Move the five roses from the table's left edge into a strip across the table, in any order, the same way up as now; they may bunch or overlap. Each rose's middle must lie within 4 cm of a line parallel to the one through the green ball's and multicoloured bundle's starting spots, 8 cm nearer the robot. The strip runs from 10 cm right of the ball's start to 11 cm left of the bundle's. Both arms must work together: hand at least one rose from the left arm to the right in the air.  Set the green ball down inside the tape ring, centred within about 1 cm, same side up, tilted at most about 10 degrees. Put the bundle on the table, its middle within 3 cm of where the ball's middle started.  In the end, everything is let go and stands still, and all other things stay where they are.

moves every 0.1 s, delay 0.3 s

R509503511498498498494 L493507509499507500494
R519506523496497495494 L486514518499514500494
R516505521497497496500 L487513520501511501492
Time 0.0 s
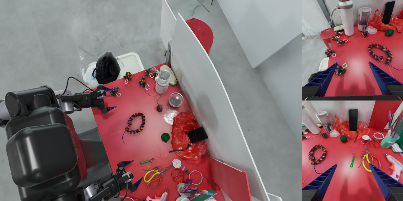C578 R484790213570558542550502414104e381727153 L446790315579557520522504403103e330728286

R514506521497497497492 L490511517500509500488
R519508524495496496494 L490512515499511499488
R523507530495496495495e526526514 L486516519500513500489
R514505519497498497500e521515502 L491510511500508501494
R513505520497497496494 L490510512500508501488
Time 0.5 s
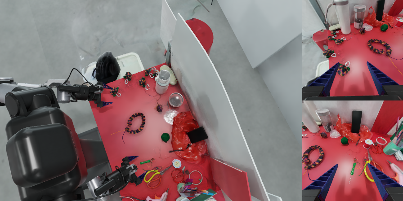C578 R491793222571556542554493416094e386736160 L441795322582557504504502400088e328719311

R518508523495496495491 L489511513499510500488
R522508530496495495493 L485516520500512501491
R513505519497497497500e523512502 L491511511500508500500
R513506518497497497495e525511501 L490512514500506500500
R518508524495496495495 L487513516499506500500
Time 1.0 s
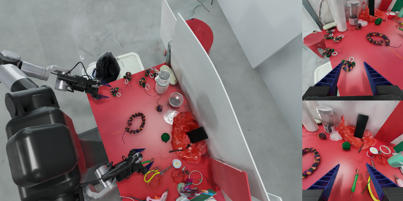C578 R501796233574553542558482420085e397745167 L435800329582556489486501401070e337707335

R521507527495496495500 L485516522501507501500
R513505520497497497500e526508504 L490511514501504501500
R511504515e527506498 L496505507
R510505514
R510503514499499499500
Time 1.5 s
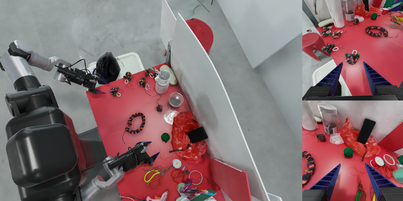C578 R509799244575551542560473425079e408752172 L429806337580556479475500403068e347704345

R508504511
R507503509e521502497
R506502506499499499500e523501492
R505501506498498499500
R503502505
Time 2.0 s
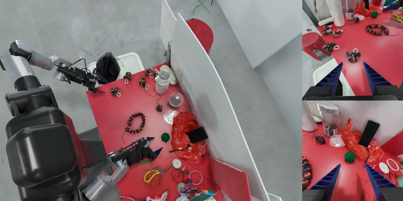C578 R514801250575550542561472426079e416754174 L429807338580557479474500403068e348704346

R503502504
R503502505e514500496
R504501505e517499495
R503500503
hold
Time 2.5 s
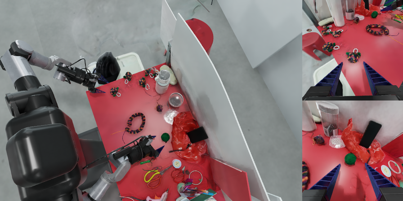C578 R516801253575551543561471427079e423754173 L429807338580557479474500403068e348704346

hold
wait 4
R506512502 L508510498500503500500
R512524505 L516520496500505500500
R514528507 L520523496500504499500
R515526508 L518522496
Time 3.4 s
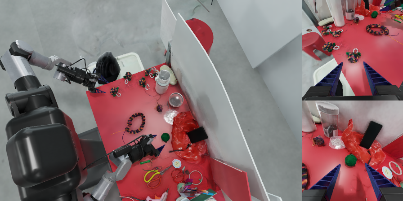C578 R517802254575550543561470427079e427754173 L429808337579557478473500404068e349705346

R512520507e519500508 L513518496
R509515505e519499504 L510515497
R505507503499499499494 L505508499500500500494
R501502502500499499494 L502503500500500500494
R500500501500500500488 L500501500500500500488
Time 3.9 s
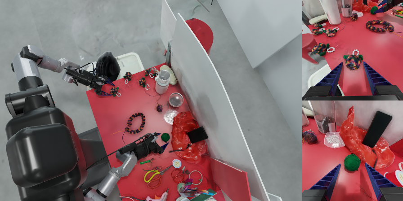C578 R524814257575550542561471426079e433755178 L437818335579556474469500405068e355716346

R499501501500500500488 L500500499500500500488
R499500501500500500488 L500500499499500500488
R499500501501500500488 L500500499499500500488
R500500500500500500488 L500500500500500500488
R500499501500500500488 L500500500500500500488
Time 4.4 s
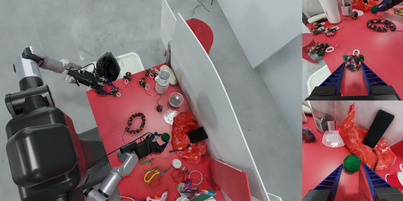C578 R525815257575550542561469427063e435755179 L438819335579556474469500405052e356717345

R500499501500500500488 L500500500500500500488
R500499501500500500488 L500500500500500500494
R500500500500500500494 L500500500500500500494
R500500501500500500494 L500500500500500500494
R500486500500500500494 L500487499500500500504
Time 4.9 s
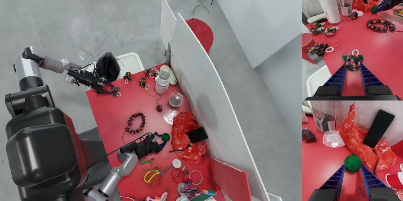C578 R524815257575550542561470427049e435755179 L438819335579556474469500405042e356717345

R501472499500500500504 L500475499
R505462495 L505466495
R508460492e517492478 L508464491
R506474494e514494485 L506477492
R502490500 L502493496
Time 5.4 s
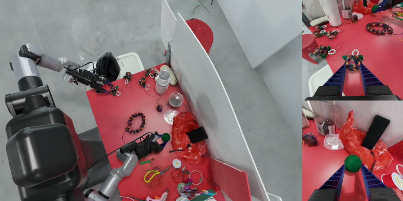C578 R525808257575551542561470427049e436754176 L438813335579556474469500405042e354712347

R499501500
R501501498
R501501498
R501501498
hold
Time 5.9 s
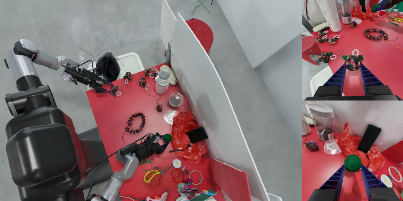C578 R526800256575550543561470427049e440753172 L440805333579556474468500405042e353707348

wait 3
R507499488500508500500 L511500489
R514498476500516500500 L521500479
R513499476501517500500 L528497473
R511500479500515500500 L528497474
R509500481500513501500e505500507 L527497475
R510499482500512501500e511499504 L527497475
R511497483499512499500 L527498474
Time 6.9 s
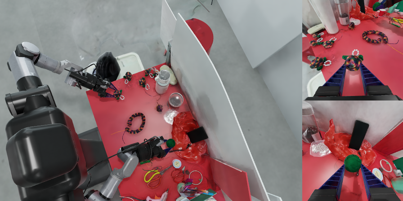C578 R531799247583550527546470416049e437754176 L447806325578557474469500405042e353711346

R510499483500513500500 L528497473
R506500491501508500500e511498502 L518497484
R507499489500508500500e515497500 L518497484
R509498485499509500500 L522500480
R510498484500512500500 L528497473
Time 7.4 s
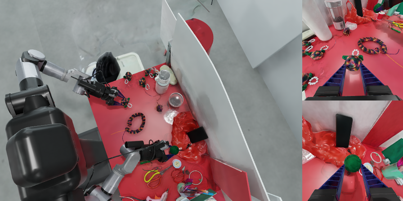C578 R536799238586550508526470408049e439754181 L460806312578556474469500405042e356722342

R506499490500508500500 L517498484
R506499490500508500500e515496502 L517498483
R509499484500511500500e519495503 L522501479
R512497483499511499500 L527499473
R506499490500507500500 L517499484
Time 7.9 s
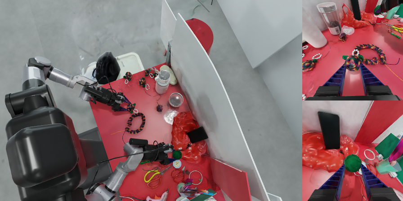C578 R540799231586551493510470405049e444753184 L469806303579556474469500405042e360731337

R506499490500508500500 L517499484
R508499486500511500500e517493507 L522501480
R510498483500513500500e522491508 L527499473
R508497489499507499500 L516500485
R508499489500504500500 L516500484
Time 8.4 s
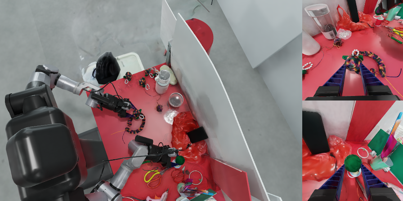C578 R544798223583551478493470405049e450752187 L480806293579556474469500405042e367740330

R510499482500505500500 L521502480
R513497478500506500500 L527499473
R508499487500504500500e513494494 L516500485
R503499495e511494494 L516504485
L520511481
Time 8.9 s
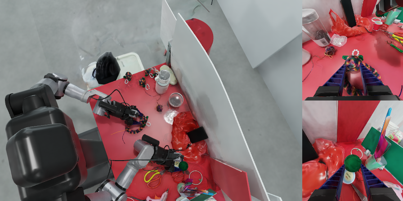C578 R549797215580550467480470407049e456749188 L491806282579556474469500405042e376748322

L522509478
L513519488
L507529494
L502529498
Re506496496 L501521500
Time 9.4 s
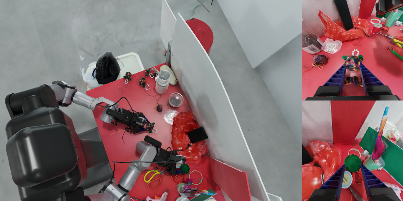C578 R550797212579550465478470407049e460747187 L500809272579555474469500405042e385753313

Re506496496 L500510501501500500522
L500504501500500500522
L500500500500500500515
R499502501
hold
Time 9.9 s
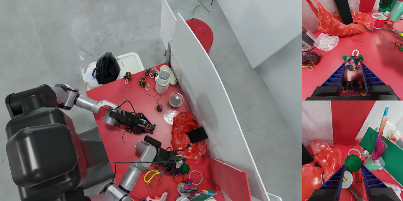C578 R551797212579550465478470407049e461747186 L501819271579556474469500405055e388754309

hold
hold
L492489504
L483477507
L486479505
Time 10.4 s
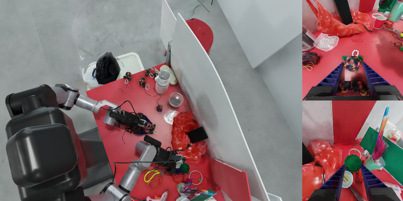C578 R550797213579550465478470407048e461747186 L501819271579556474469500405063e387754310

L486482510
L482482519500500501500
L480482525
Re505497497 L484487526500500502500
Re505497496 L485496532501500504500
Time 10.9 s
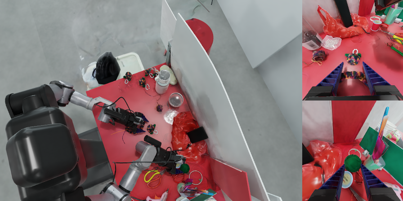C578 R550797213579550465478470407048e461746186 L494810275578556474468500405063e380752315

L487499536502500504500
L493498522
L494497522501500502500
L490498527501501503500
L488498536503501503500
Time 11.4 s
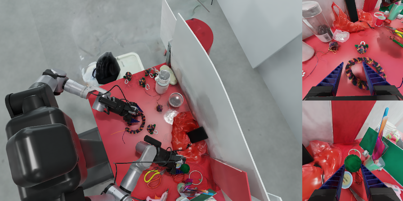C578 R551797213579550465478470407048e462746186 L486807290575561475468500405063e374744328

L494498521
L494498522501500502500
L490499528501500503500
L487500537502501504500
Re504497497 L493499522e503480517
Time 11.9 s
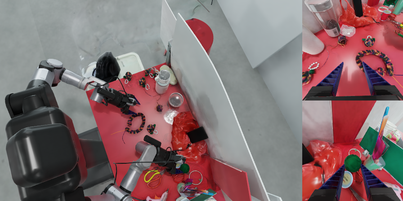C578 R550797213579550465478470407048e462746185 L481806302572565475468500405063e373736338

Re505497497 L493500524502500502500
L489500527501500503500
L487500537502500504500
L493500522
L492500523502501502500
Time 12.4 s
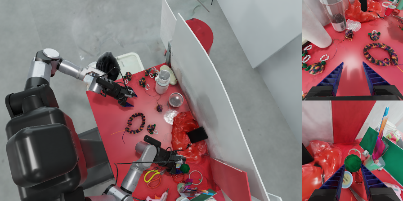C578 R551797213579550465478470407048e464745185 L476806315568569476467500406063e373725347

L489500528501501503500
L488500539503500504500
L492500523502500503500
L492500523502500503500
L490500526501501503500
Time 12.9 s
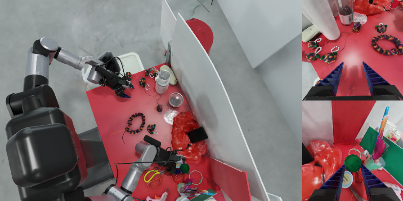C578 R550797213579550465478470407048e464745185 L470806330564573477466500406063e376711354

L493500525
L492500524501499503500
L494500518
L492499525
L488499529500500502500
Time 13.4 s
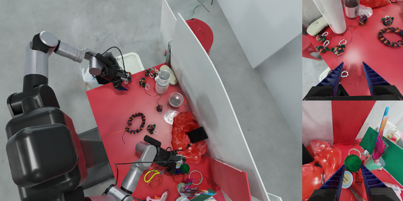C578 R550797213579550465478470407048e464745185 L466806341560577478465500406063e378703357

L487500535
L493500524501500501500
L493501519
L494500517e489515493
L493500517e488518492
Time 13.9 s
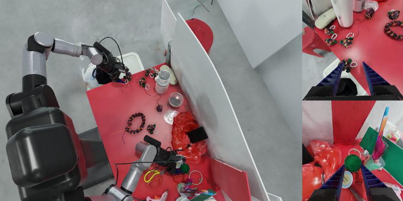C578 R550797213579550465478470407048e464745185 L461805354558579478465500406063e374705356

L495499514
L496499512
L497500509
L498500508
L498500507
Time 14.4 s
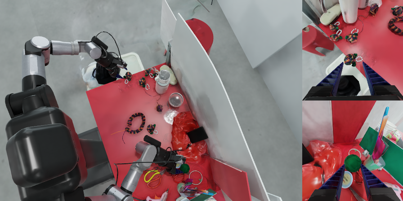C578 R550797213579550465478470407048e464745185 L458805361557579478464500407063e370711353

L498500506
L498500506
L498499506
L499499504
L500500502
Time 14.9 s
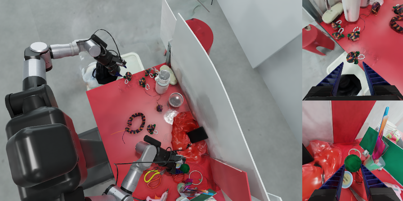C578 R550797213579550465478470407048e464745185 L457805365557579479464500407063e368718350

hold
hold
Le500496502
Le500495503
Le500495503
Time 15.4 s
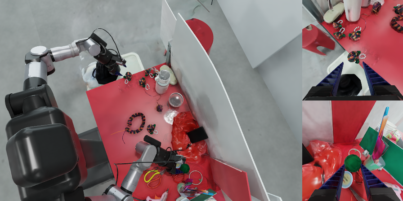C578 R550797213579550465478470407048e464745185 L457805366557579479465500406063e367722347

R508508494500501500500 L502506499500498500500
R516515488501503499500 L505513498500497500500
R521521482501504499500 L507516497500497500500
R522522482501503500500 L508514498500497500500
R516517486 L506510498
R516515485 L506510498
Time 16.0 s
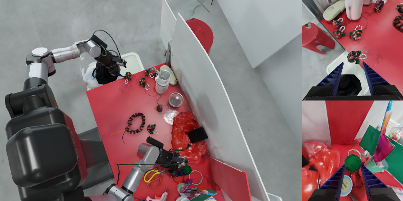C578 R555801210579550464475471407048e465744186 L458809365558579480467500405063e368724346

R519517483 L507511498500499499500
R514512484 L506508498
R513510487 L505507499
R517512490 L506508500
R514512490 L506509498
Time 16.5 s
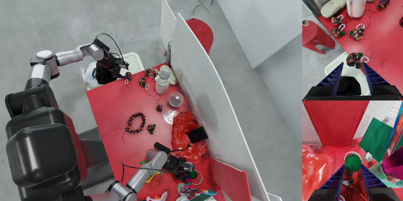C578 R564810202578550463474472408048e469741190 L460814364559579482470500405063e371728344

R510510493 L505507498
R504506498499501500515 L504503499500500500494
R501502500499500500515 L502500500500501500494
R500501501500500500510 L502499500500501500488
R499501501 L501500500500501500488
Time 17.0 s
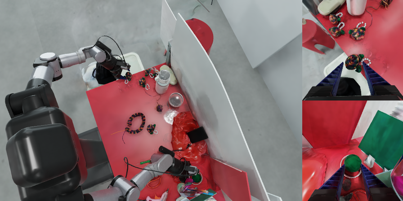C578 R571815197578550462473472408050e472738196 L462818364559579482471500404062e374731343

L501500500500500499488
R499501502 L501500500500500499488
L501500500500500500488
L501500500500501500488
L500500500500500500494
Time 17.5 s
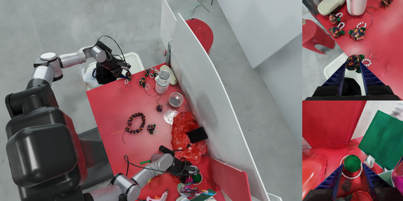C578 R571815197578550461472472408062e473737199 L462818364558579482471500404045e374731343

L500500500499500500488
L500500500499500500494
L500500500500500499494
R489491507 L501484500500500499494
R478483513 L500469499500500500504
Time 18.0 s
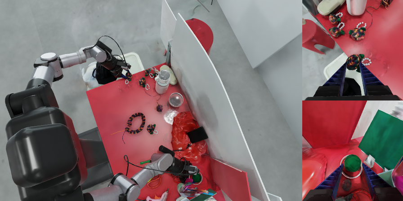C578 R571815197578550462473472408062e472737198 L462818364558579482471500404042e374731343

R475481521 L507469491
R477482524502498500500 L511479477
R478482525 L514482471
R486489514 L509488483
R489492514501494500500 L510494480
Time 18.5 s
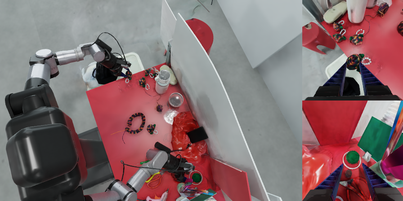C578 R563809203578550462473471408062e468742190 L464809361559579483472500404041e371726345

R486493514501489501500 L514498474
R484492517502488502500e494501472 L519496465
R489495511502492501500e498499482 L514496476
R489495513502491500500 L513496476
R485497515501489501500 L515497472
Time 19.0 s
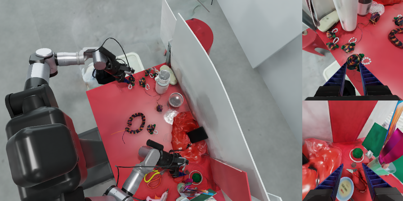C578 R555804211581552471483473405062e464744183 L470805349558580483472500404040e371726346

R483497519502488502500 L519496464
R489498512502492502500 L513496476499501499504
R489498512502492501500 L513496477
R486498515501489501500 L515497473
R482499519502487502500 L519495464
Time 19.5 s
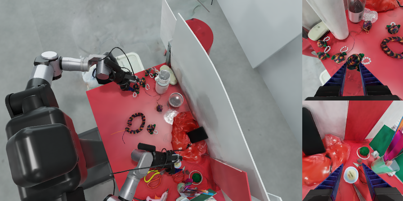C578 R548802219583554487501476403062e462744174 L478803336559579482471500404040e375730344

R488499512502492501500 L513497476
R488498512501492501494 L513497477
R485498515501489501494 L515497473
R483498518502487502495 L518495465
R488499511501492502500 L512496477
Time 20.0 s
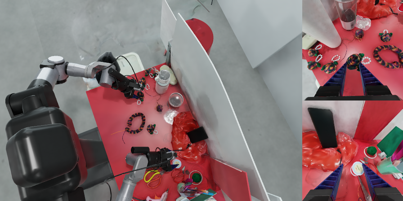C578 R542801226583556503517479404061e460744167 L485802324559579482471500404039e381735340

R488498512501492501495e496499492 L512497477
R485498516502489501500 L515497473
R482499517503488502500 L518496464
R488499510501492501500 L513496477
R488499511501492501500 L512497477
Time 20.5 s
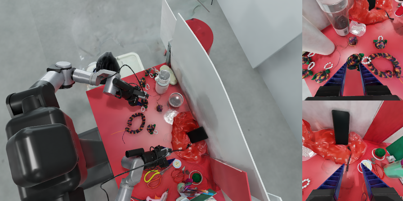C578 R534800234579558519535482408053e459742162 L492801311559579482471500404039e388740335

R485498516502489502500 L515498474
R481498519502487502500 L518497466
R488498511501492501500 L511498480
R485498515501490501494 L504499493
R479497522502484502494
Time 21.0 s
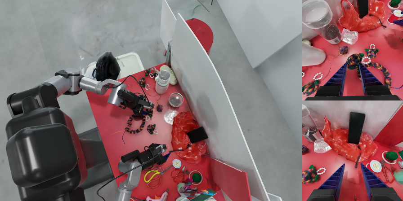C578 R527799242573559536552487416052e459740157 L499799296559579482471500404039e396745328

R484497517502488502495
R485497516502489501495e503495495
R478497523503484502500e505493496
R483498516502488502500
R485497516501489501500
